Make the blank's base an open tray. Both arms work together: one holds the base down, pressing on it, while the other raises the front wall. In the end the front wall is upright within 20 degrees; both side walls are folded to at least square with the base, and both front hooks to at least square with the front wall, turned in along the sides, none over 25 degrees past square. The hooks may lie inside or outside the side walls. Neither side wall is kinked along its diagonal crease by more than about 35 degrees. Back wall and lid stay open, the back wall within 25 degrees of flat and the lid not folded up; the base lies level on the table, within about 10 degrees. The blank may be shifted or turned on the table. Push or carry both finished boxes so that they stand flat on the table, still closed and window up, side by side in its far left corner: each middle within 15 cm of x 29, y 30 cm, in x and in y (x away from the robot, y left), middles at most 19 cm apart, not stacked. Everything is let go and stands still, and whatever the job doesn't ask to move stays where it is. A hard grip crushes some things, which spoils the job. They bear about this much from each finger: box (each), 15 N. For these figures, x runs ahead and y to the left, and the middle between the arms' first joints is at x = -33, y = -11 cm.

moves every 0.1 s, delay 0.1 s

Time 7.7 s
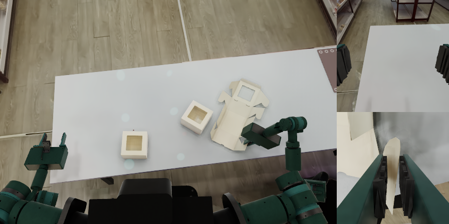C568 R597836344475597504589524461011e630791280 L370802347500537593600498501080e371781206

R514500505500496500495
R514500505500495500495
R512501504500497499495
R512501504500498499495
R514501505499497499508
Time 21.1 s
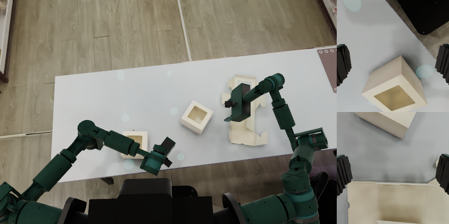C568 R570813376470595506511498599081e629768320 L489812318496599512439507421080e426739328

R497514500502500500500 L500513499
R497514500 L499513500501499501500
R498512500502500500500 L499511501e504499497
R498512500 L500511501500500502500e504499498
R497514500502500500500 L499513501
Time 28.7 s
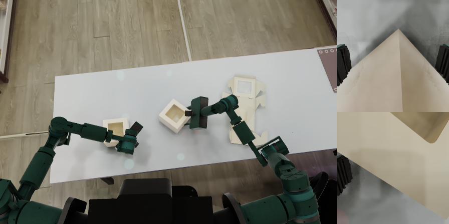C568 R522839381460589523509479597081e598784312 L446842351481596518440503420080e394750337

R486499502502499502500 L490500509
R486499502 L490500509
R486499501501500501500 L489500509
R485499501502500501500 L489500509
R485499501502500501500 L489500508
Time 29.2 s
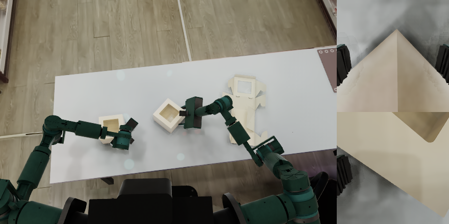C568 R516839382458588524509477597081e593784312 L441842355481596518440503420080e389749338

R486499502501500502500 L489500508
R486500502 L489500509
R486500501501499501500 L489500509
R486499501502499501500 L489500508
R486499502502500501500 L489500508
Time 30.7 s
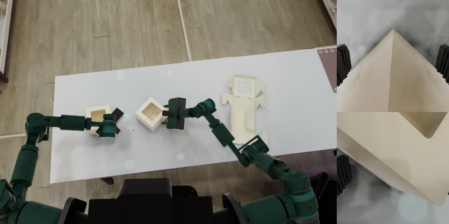C568 R493838384452582531509470595081e578783312 L423842368481597518439503421080e373746340

R486499501 L489500509
R486500501501500501500 L489500509
R486499502 L489500508
R486499502501500501500 L489500508
R485499502502499502500 L489500509
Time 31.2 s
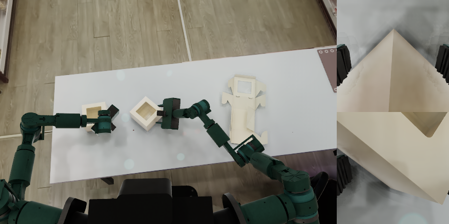C568 R485838385450581532509468594081e573781312 L417842373481597518439503421080e369745339

R485499501 L488500509
R486499501501500501500 L489500508
R486499501502500501500 L489500509
R486499501 L489500509
R486499501501499501500 L489500508
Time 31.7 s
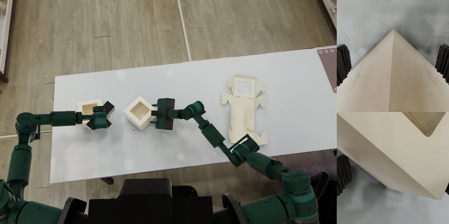C568 R477838386448578534509465593081e568780312 L411842377481597518439503421080e365744339

R486499502502499502500 L489500508
R486499502 L489500508
R486499501501500501500 L489500509
R486499501502499501500 L489500509
R486499501 L489500508
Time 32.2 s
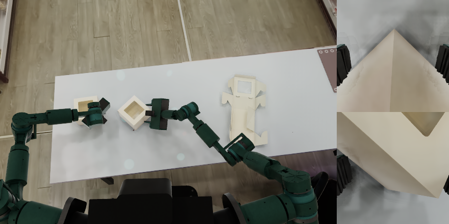C568 R470838386446576536509463592081e562777312 L406842382482597518439503421080e362743339

R486499502501500501500 L489500508
R486499502502500502500 L488500509
R486499501 L489500508
R486499501501499501500e493490507 L489500508
R486499502e494489508 L489500509
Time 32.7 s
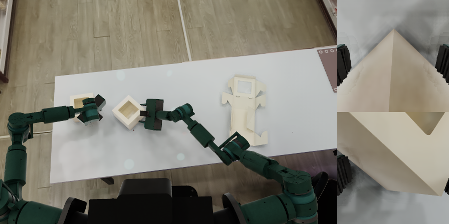C568 R462838387444574537509461591081e557774313 L400841386482597518439504421080e359742339

R486499502502499501500 L489500508
R494499500 L489500508
R503499499 L488500509
R506500500 L489500509
R507500500 L489500508
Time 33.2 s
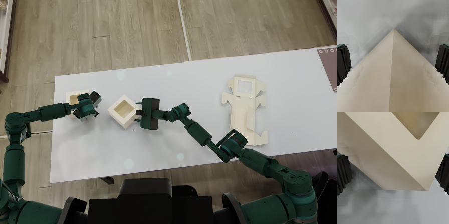C568 R458836388442572539508458590081e556771314 L394841391482597518439504421080e357742338

R507500499e510502504 L489501508
R506500499e510501505 L488501508
R506500500 L489500508
R507495500 L496500502
R508491499 L503500497
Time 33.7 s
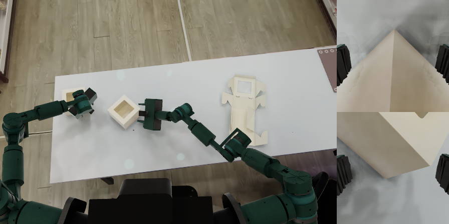C568 R461836387443572538508458591081e560773315 L389841395482597518439504421080e355741338

R509490499 L505500496
R509490499 L506500496
R510490499 L505499496
R509491499 L505499496
R508479499 L511487491
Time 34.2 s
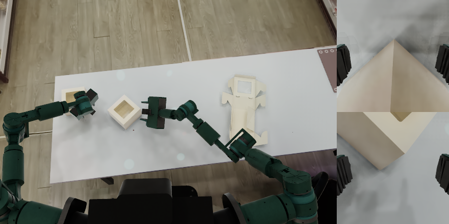C568 R466830387442572539508458590081e565776315 L391841394482597518440504420080e355741338

R508465499 L518473486
R508461499 L513465490
R508460500 L507461495
R507460500 L505460497
R508461500 L505459497
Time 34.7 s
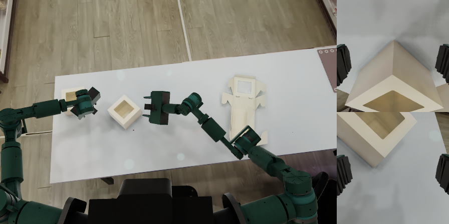C568 R470814386443572538508459591081e570775318 L397828389481596518439503421080e354735340

R505478500 L504473498
R501495500 L502487500
L501493500
L501494499
L500494499
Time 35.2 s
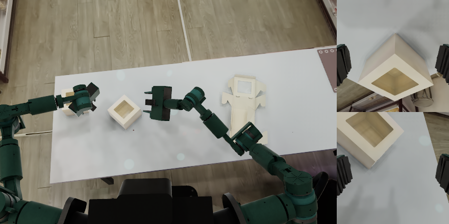C568 R472803387442572539508458590081e571772321 L399815387481596519439504421080e353729341

L500495500
L501496500
L501496500
L500496500
L500497500
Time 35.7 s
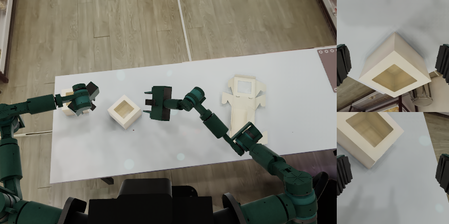C568 R472803387442572539509458590081e571772321 L399812387481596519439504420080e353728341

L500497499
L500497499
L500497500
L500498500
L500498500
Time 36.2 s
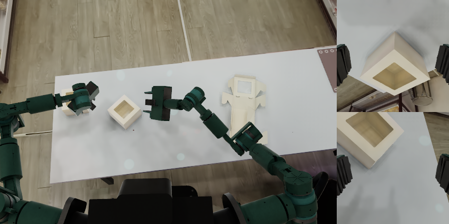C568 R472803387442572539509458590081e571772321 L399811387481596519439504421080e353727341

L500498500
L500498500
L500498500
L500497500
L500497500
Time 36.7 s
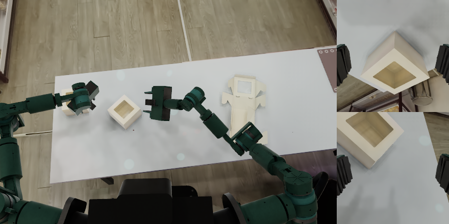C568 R472803387442572539509458590081e571772321 L399810387481596519439504421080e353726341

L500498500
L500498500
hold
hold
hold
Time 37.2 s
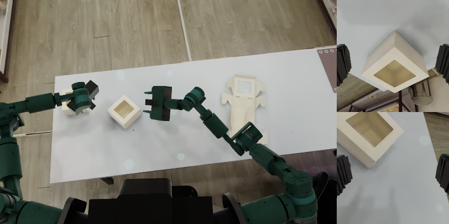C568 R472803387442572539509458590081e571773321 L399809387481596519439504421080e353726341

hold
R506500499499502501500 L503500499
R512500498498503502500 L506500498
R514501498498503502500 L506500498
R514500498498504503500 L506500498
R514500497498504503500 L506500498
R514501498498503502500 L507500498
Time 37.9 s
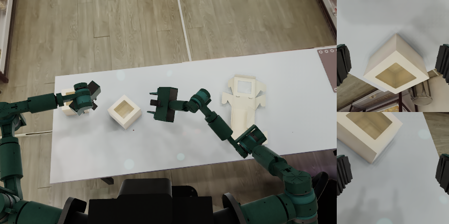C568 R478803385442571540516462591081e576776319 L402809386481596519440504420080e355726342

R514500498498503502500 L507500498
R514500498498504502500 L506500498
R514501498498504502500 L506500498
R514500498498503503500 L506500498
R514501498498503503500 L507499498
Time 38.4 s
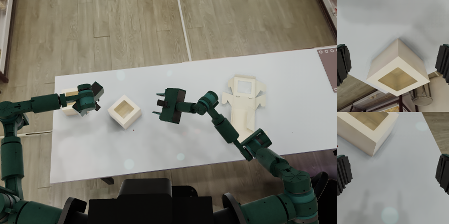C568 R485803384441570541523466591081e582779317 L405809385481596519439504421080e357726343

R514501498498503502500 L506499498500500499500
R514500497498503502500 L506500497
R514500498498504503500 L507500498
R514501498498504503500 L506500498
R514500498498503502500 L506500498
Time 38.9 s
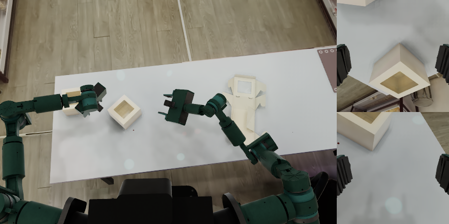C568 R493803383440568542531471591081e588783314 L409808384482597519439504421080e359726343

R514500498498503502500 L506500498
R514500498498504502500 L507500498
R514500497498504502500 L507500498
R514500498498503503500 L506500498
R514501498498503503500 L506500498
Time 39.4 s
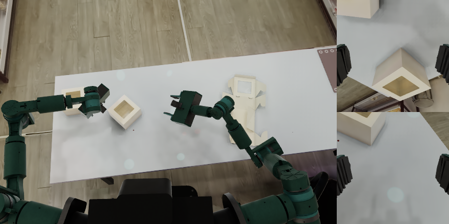C568 R500803382440568543538476590081e593785311 L413809382482597519439504421080e362726344

R514501498498503502500 L506500498500500499500
R514500498498503502500 L506500498
R513500498498504502500 L506500498
R514501498498504502500 L507500498
R514500497498503503500 L507500498
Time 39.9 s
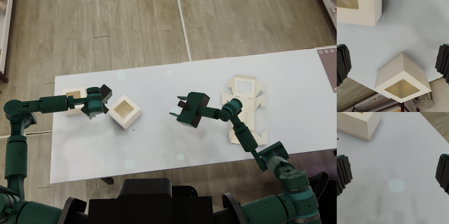C568 R507803381440567544544481588081e598787308 L415808381483597519439505421080e364726344

R514500497498503503500 L506500498
R514500498498504502500 L506500498
R514500498498504502500 L506500498
R514500498498503503500 L506500498
R514501498498503503500 L506500498
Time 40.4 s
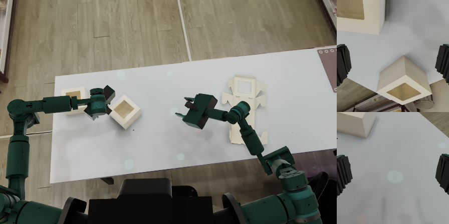C568 R514803380440565546550487585081e604789304 L419809380483597519439505421080e367726345

R514501498498503502500 L507500498500500499500
R514500498498503502500 L507500498
R514500498498504502500 L506500498
R514500498498504502500 L506500498
R513500497498503503500 L506500498
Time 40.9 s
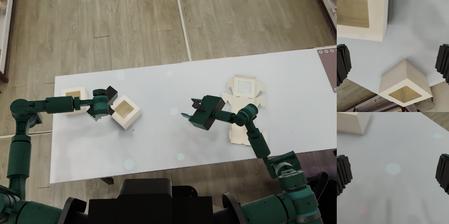C568 R523803379440564547557493582081e610790300 L423808379484597519439505421080e369727345

R513500497498503503500 L507499498
R514500498498504502500 L507499498
R514500498498504502500 L506500498
R514500497498503503500 L506500498
R514501498498503503500 L506500498
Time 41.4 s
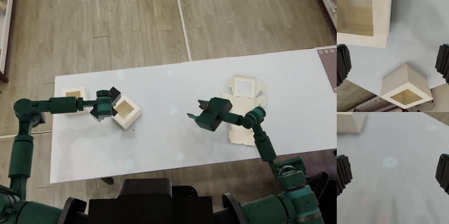C568 R530803377440564548562499578081e615791296 L426809378484597519439505421080e372727345

R514500498498503502500 L506500498500500499500
R514500498498503502500 L506500498
R513500498498504502500 L507500498
R514501497498504502500 L507500498
R514500498498503503500e515497493 L506500498
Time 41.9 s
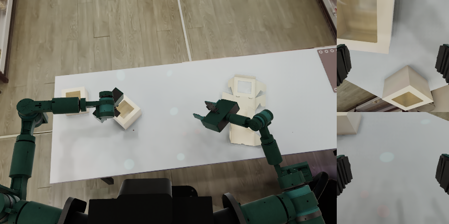C568 R538803376440563550567505574081e620791292 L429808377485597519439506421080e375727345

R514500498498503503500e514497494 L506500498
R514500498498503502500 L506500498
R513500497498503502500 L506500498
R513500497498504502500 L506500498
R514500498498504502500 L507500497500501499500
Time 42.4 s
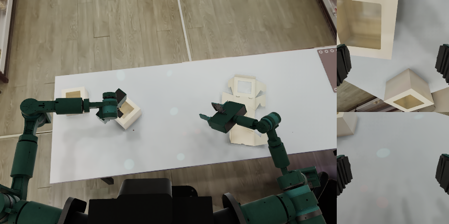C568 R545803375440562551571511569081e626790287 L433809376485597519439506421080e377727345

R515500498498503503500 L507500498
R514500498498503503500 L506500498
R514501497498504502500 L506500498
R514500497498504502500 L506500498
R513500498498503502500 L506500498
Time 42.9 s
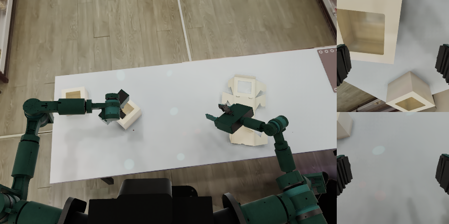C568 R553803374441561553575517564081e630790282 L436808375486597519438506421080e380727345

R513500498498503502500 L506500498
R514500498498503503500 L506500498
R514500498498503503500 L507500498
R514500497498504502500 L507500498
R514500497498504502500 L506500498
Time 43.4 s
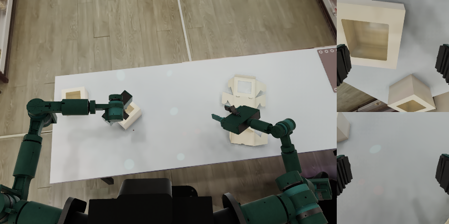C568 R559803373441560554577523559081e634789278 L439809374486597519438506422080e383727345

R514500498498503503500 L506499498500500499500
R514500498498503503500 L506499498
R513500498498503502500 L506500498
R514500498498504502500 L507500498
R514500497498504502500 L507500498
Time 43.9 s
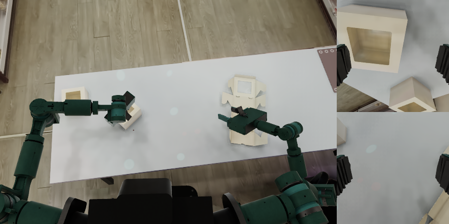C568 R566802372442560555580528553081e637788273 L443808373487597519438507422080e385727345

R514500497498503502500 L506500498
R513501497498503503500 L506500498
R514501497498504503500 L506500498
R514500498498504502500 L507500498
R513500498498503502500 L506500498500500499500
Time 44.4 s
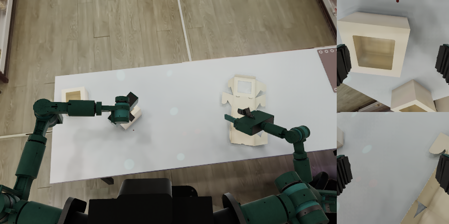C568 R575803370443559557582535546081e640788268 L447808371487597519438507422080e389727345

R513500497498503503500 L506500498
R514500496498503503500 L506500498
R514500496498503502500 L507500498
R513500496498504502500e497502491 L507500498
R513500496498504502500e496503491 L506500497
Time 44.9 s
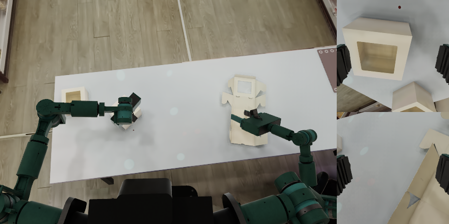C568 R582802369444558559583540539081e641787263 L450808370487597519438507422080e392727345

R514500497498503503500 L506500498
R513500497498503503500 L507500498
R513500496498504502500 L506500498
R513500496498504502500 L506500498
R513501495498503502500 L506499498501500499500
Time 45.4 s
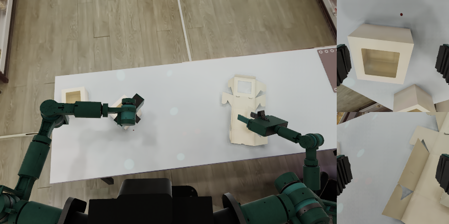C568 R590802367446558560584545532081e642787259 L453808369488597519438507422080e395727344

R513500494498503503500 L506499498
R513500494498503503500 L507500498
R512501495498503502500 L507500498
R513501495498504502500e496502491 L507500498
R513500494498504503500e496502491 L506500498
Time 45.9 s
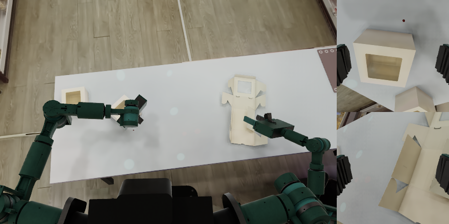C568 R597803364447558561583550525081e642786255 L457808368488597519438508422080e397727344

R512500494498503503500 L506500498
R512501494498503502500 L506500498
R512500494498504502500 L506500498
R512500493498504503500 L507500498
R512501492498503503500 L507500497
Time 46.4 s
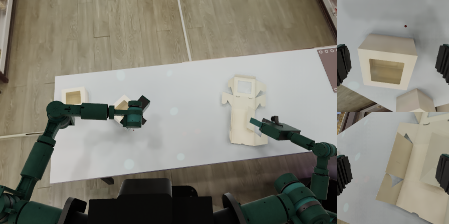C568 R603803362448558563582554518081e642786251 L460808367489597519438508422080e400727343

R512501493498503502500 L506500497500500499500
R512501493498504502500 L506500498
R512501493498504503500e507492487 L506500498
R512501492498503503500e509490486 L507500498
R512501492498503502500 L507500498
